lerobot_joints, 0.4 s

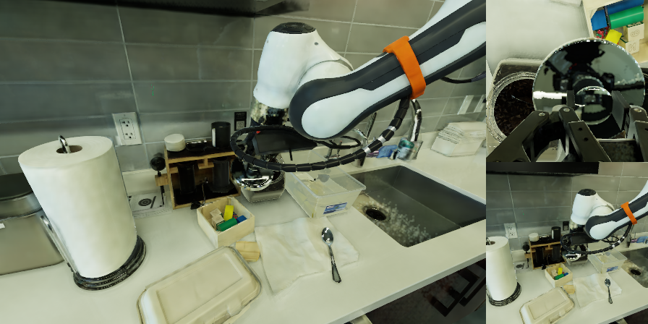R joints -15 29 29 -101 -38 141 54, 722 122 218, 35 -10 -93, 30 95 1, 42. Camera 320 457 496, 71 -53 -46, -58 -81 2
{"j1.pos": -14.5, "j2.pos": 28.6, "j3.pos": 29.3, "j4.pos": -101.2, "j5.pos": -38.4, "j6.pos": 141.1, "j7.pos": 53.6, "grip.pos": 47}

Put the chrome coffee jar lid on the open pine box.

{"j1.pos": -2.9, "j2.pos": 56.1, "j3.pos": 31.0, "j4.pos": -61.3, "j5.pos": -27.4, "j6.pos": 110.9, "j7.pos": 41.5, "grip.pos": 3}
